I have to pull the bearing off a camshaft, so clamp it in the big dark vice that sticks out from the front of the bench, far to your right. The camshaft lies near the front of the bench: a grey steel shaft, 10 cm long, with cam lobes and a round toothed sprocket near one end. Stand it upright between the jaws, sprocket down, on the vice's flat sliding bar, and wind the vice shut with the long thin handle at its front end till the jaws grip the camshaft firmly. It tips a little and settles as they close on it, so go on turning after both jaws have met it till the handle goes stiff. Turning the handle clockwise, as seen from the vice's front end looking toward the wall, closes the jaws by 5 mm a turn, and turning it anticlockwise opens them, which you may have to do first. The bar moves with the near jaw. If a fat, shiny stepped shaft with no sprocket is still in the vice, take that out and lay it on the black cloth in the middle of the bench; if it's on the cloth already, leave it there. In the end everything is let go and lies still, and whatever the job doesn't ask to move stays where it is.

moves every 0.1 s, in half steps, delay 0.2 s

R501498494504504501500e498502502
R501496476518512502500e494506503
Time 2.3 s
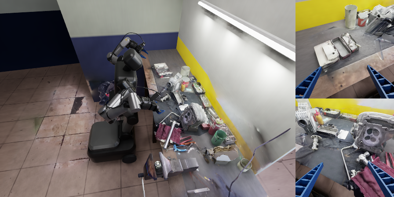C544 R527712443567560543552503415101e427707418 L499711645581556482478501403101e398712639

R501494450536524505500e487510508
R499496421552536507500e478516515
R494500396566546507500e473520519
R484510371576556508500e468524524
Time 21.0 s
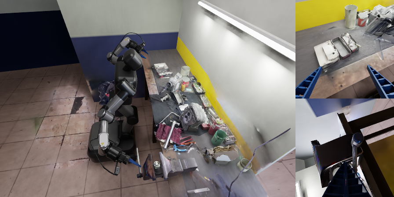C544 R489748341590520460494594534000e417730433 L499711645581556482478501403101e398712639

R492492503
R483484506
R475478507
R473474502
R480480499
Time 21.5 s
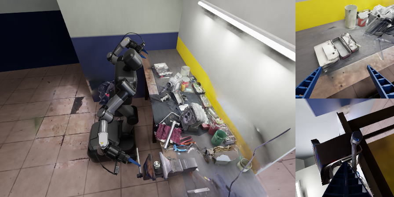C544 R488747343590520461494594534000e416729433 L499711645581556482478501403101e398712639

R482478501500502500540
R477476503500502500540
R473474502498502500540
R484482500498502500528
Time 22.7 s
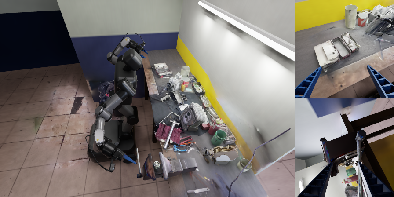C544 R482742344589520460495594534058e412726436 L499711645581556482478501403101e398712639

R500498498498498502500e501496496
R501492496491496507500e501490492
R505484493482492514500e504480484
R514472490473488520500e507470477
R516468488466484528500e508462473
R520462487459480531500e512454469
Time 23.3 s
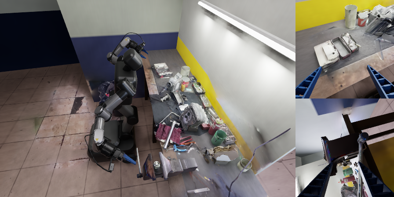C544 R481740343589522460487596525058e412724434 L499711645581556482478501403101e398712639

R522458485453478534500e515450466
R526458485448474537500e519446466
R530456488448472539500e523442465
R536456489448470541500e529440466
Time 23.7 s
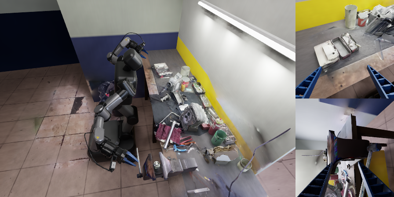C544 R484733340588531464464593491058e414715429 L499711645581556482478501403101e398712639

R538458491446466541500e533438466
R541460494446464541500e539438469
R543464496448464541500e540442473
R547468498450462540500e544446474
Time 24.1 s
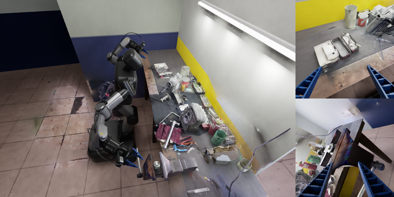C544 R491724338584545470446562443058e421703422 L499711645581556482478501403101e398712639

R546474500455462536500e548448476
R546478504459462535500e547454480
R544484506463464533500e545460484
R542486506466468528500e540466487
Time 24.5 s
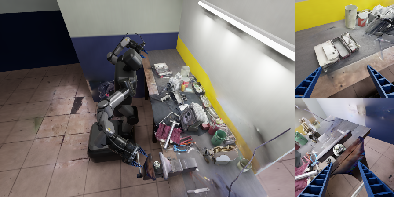C544 R499719338578557474454524414058e428693418 L499711645581556482478501403101e398712639

R536492505472472524500e536472491
R531496506479476521500e533478492
R527496506484482514500e525484493
R518498504491488509500e514490498
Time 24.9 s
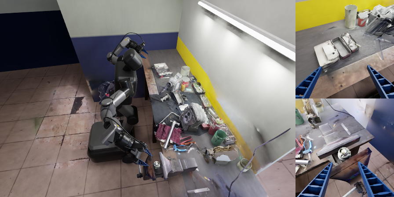C544 R505718339573565476469500405058e434688416 L499711645581556482478501403101e398712639

R510498503497494504500e508494497
R510498503
R508500503
R510500503
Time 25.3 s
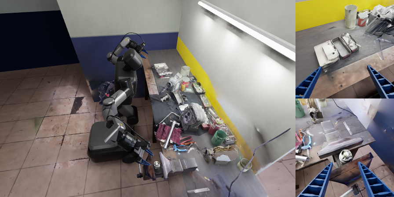C544 R506717339571567477475493403058e437686415 L499711645581556482478501403101e398712639

R510500503
R506500503
hold
hold
